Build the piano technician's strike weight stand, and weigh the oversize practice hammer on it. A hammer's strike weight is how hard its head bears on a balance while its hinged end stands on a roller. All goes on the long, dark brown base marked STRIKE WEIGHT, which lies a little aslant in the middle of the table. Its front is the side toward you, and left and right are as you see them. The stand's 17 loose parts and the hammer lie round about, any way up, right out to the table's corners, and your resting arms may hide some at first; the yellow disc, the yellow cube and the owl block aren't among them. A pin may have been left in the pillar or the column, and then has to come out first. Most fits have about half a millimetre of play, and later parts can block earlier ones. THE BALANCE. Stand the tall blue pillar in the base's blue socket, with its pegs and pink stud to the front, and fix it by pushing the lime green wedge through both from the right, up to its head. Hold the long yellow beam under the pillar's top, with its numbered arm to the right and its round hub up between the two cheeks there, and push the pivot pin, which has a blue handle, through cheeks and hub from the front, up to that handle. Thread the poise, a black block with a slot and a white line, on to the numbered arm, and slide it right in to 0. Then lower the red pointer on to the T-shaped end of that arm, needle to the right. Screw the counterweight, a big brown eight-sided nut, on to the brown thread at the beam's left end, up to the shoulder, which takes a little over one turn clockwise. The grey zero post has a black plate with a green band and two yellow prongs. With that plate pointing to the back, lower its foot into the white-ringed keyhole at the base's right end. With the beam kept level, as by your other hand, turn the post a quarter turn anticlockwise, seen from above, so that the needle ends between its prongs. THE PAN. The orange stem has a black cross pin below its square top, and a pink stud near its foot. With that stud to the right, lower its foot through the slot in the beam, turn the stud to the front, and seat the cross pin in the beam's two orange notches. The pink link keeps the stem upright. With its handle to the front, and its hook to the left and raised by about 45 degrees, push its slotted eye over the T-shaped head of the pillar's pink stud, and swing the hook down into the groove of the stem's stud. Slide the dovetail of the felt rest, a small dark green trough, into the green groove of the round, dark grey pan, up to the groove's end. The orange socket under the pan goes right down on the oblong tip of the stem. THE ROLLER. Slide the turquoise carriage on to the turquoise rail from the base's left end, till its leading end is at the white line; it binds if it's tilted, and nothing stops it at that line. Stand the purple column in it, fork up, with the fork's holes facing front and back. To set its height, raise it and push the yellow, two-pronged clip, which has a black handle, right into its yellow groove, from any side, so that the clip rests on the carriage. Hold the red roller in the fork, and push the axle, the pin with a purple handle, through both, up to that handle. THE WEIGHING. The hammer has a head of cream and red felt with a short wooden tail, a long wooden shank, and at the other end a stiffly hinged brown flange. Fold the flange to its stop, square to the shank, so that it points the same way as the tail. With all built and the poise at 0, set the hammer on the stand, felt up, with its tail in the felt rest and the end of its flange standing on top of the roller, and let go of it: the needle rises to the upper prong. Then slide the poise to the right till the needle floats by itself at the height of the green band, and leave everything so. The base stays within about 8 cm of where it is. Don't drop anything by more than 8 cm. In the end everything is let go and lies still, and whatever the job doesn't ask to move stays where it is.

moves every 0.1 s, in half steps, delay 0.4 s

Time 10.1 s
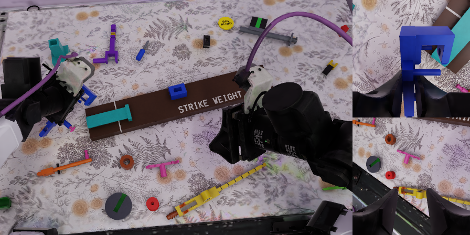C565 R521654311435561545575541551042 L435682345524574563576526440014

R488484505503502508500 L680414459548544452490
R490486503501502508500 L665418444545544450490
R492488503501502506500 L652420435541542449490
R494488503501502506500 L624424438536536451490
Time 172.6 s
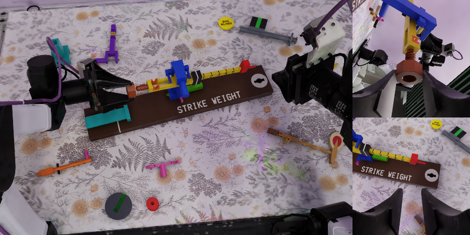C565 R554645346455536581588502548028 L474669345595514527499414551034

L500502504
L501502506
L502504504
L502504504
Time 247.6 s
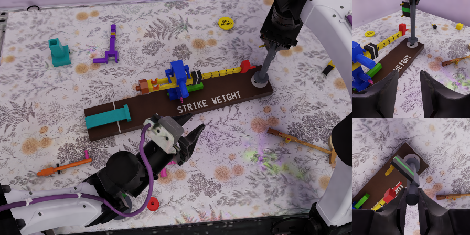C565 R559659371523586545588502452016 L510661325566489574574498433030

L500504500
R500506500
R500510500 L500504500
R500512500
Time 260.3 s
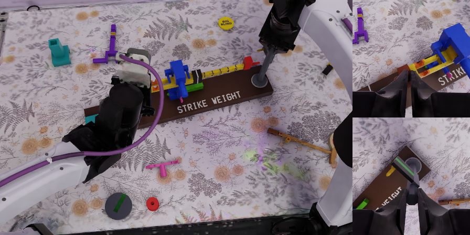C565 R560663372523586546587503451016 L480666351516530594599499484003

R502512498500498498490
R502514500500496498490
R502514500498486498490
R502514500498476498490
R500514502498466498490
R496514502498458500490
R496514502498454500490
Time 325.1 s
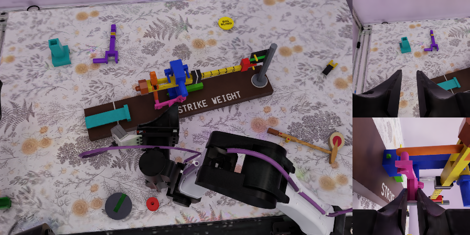C565 R495685345495504600509400504014 L417623326500515599600499500020

hold
R502498478
R502498456
R508486430500498502500 L518512502495504494505
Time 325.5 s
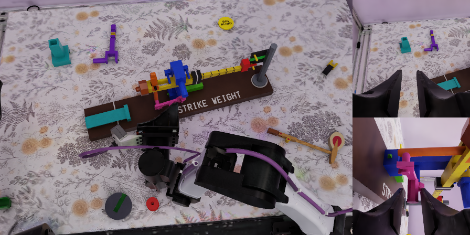C565 R495685345495504600507400504026 L417623326500515599600499500020

R514472411498496504500 L534526503489508489505
R530428428497488516500 L564554500478516480520
R538378455495482532500 L589582496466520471517
R547360486490478543500 L606616481451520468526
R548370506486472547500 L615642470439518467515
R545402514480468542500 L613664450428516474526
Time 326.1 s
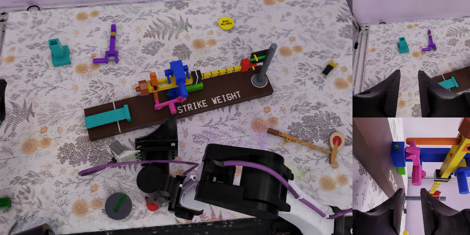C565 R494686335491505599503400505026 L420623327503516599600498497027

R548432520475464536500 L606670437425512483516
R551452516469462537500 L591668418426510496522
R551460512464460539500 L581664405427508504512
R554472503460462543500 L560662389432508516508
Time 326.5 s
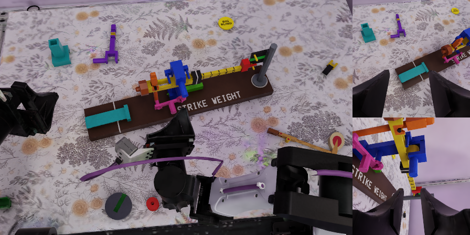C565 R501662331480504598523403509026 L439633324524529593597484480057

R552486497454462542500 L545660377435508527500
R552504484448464544500 L521660369446508540500
R550518476444464543500 L502658366454510550500
R545526462436466549500 L472652379469510558500
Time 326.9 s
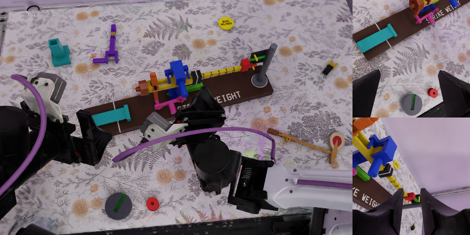C565 R511646335466507594543412522026 L458653312539554575592473471081

R542526453431466556500 L453642398483508561500
R522540450422466564500 L445628441494502552500
R502548448418468571500 L450614478503498540500
R470570455422466568500 L459588511506490527500
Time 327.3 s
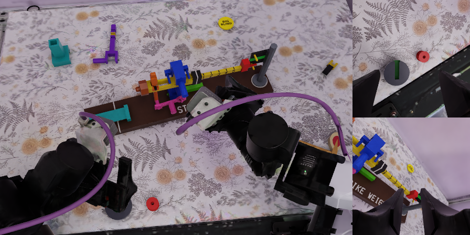C565 R524640337452514587557430543026 L468673291541575552589478461082

R447586463431466560500 L476566522507490517500
R440582471448470546500 L486538519505492508500
R445566481465476533500 L487524515505494506500
R457522488484484527500 L481520508505498508500
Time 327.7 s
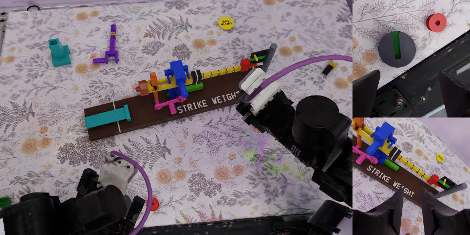C565 R533645334441524577569465564026 L464690279527586543589495454082

R472496496496490522500 L478522504503498510500
R484480499504494518500 L474522502503498512500
R490484499505496514500 L474524502503498514500
R494490499503498510500 L476520500503500512500
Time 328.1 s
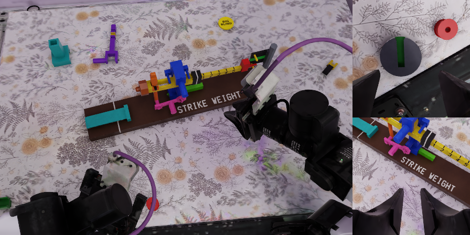C565 R528660332429533562565496576026 L465694281526586545590496457082

R496494500501498510500 L482512500501500508500
R496494500501498508500 L488506499501500506500
R498494500501498506500 L494502499
R496494498 L494500497
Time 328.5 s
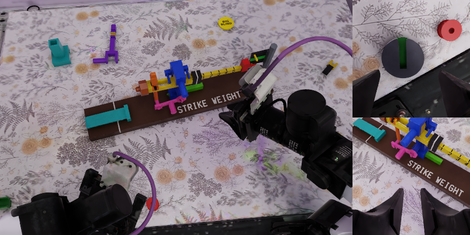C565 R525659331426530560563500577026 L464696282524586546590498457082

R498496498 L496500498
L496500496
hold
R500504500
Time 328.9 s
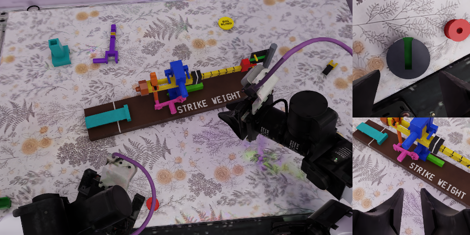C565 R525659331425527560563502578026 L462697282521585547591501458082

R500504500
R502504500
R500504500
R502504500
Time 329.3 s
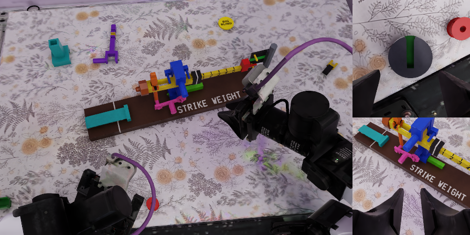C565 R525658331424526560562502578026 L461697282520586547591502458082

R500504500
R500504500
R502504500 L507510509
R502504500 L511520513
R502504500 L511524515500498498500
R500504500 L513528515
R500504500 L513524515
R500504500 L515520515
L515518511
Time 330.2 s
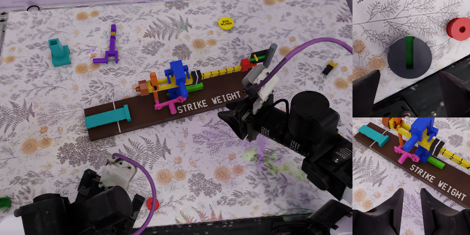C565 R525658331424526560562502578026 L462698282520586547591502458082

L513518509
L513518507
L511518509
L511516507
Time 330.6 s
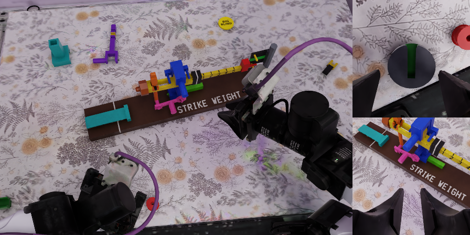C565 R525658331424526560563502578026 L462701284518586548591503460082

L510512505
L508510503
L506508503
L504508500
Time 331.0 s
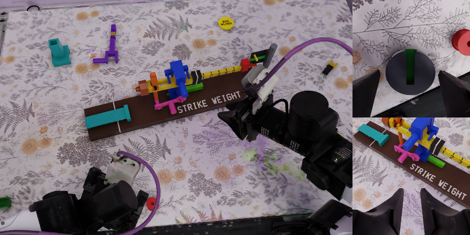C565 R525658331424527560563503578026 L463703285519586548591503459082

L504508500
L504506500
L502504500498502500460
L502502500498500498460
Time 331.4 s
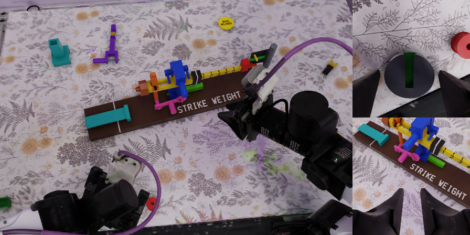C565 R525658331424527560563503578026 L463703286519586548591502459082

L502500500500500500460
L500500500500500500460
L500500500500500500460
L500500500500500500460
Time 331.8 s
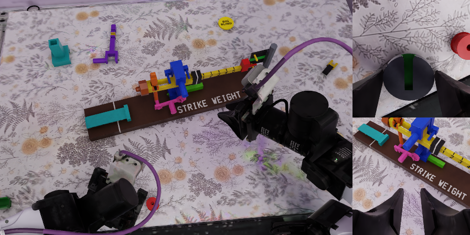C565 R525658331424527560563503578026 L464704286520586547591501458067

hold
hold
hold
hold
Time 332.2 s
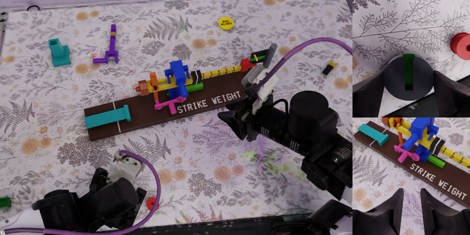C565 R525658331424527560563503578026 L464704286521586547591501458064

R506476497507500513500 L500478498
R512454495512498527500 L500458498
R524416482526494544500 L506416505498504502490
R532382475537490561500 L517376514498506504490
R530374460545484562500 L534338529495516506490
R524376450545480556500 L535328535491524513490
R514402449539478541500 L532334545484534523490
R508424451531480531500 L534338551480542524490
R503450464520484520500 L535352565478552522490
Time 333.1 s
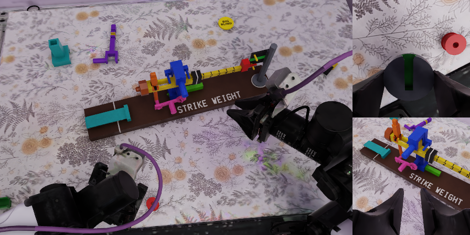C565 R530651330422507562562505578026 L466693288522586546590500456064

R500476478511490513500 L536362573478558518490
R499486490503494508500 L532386591479566512490
R501492494501496506500 L531404605479572508490
R502494496 L522440618484574501490
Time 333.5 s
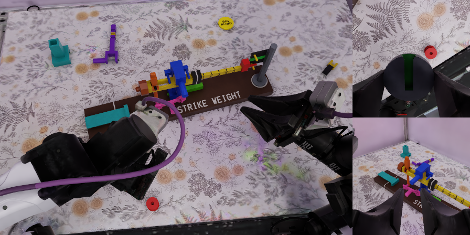C565 R533636324419479555556501583026 L476667299523589540584503446064

R502496498 L513466624486576495490
L503494607493572489490
L498504594499566484490
L498508564506556482490
